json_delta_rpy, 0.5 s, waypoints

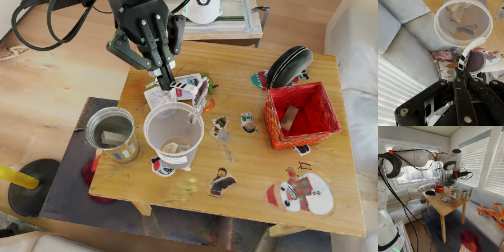R 753 -101 254, 57 29 -77, -66 71 -22, 7. Camera 989 -67 557, -46 0 -89, 1 100 -1

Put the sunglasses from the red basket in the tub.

{"arm": {"position": {"x": 26.4, "y": -9.7, "z": -72.0}, "rotation": {"roll": -0.3, "pitch": -1.4, "yaw": 9.3}, "grip": 0.00}}
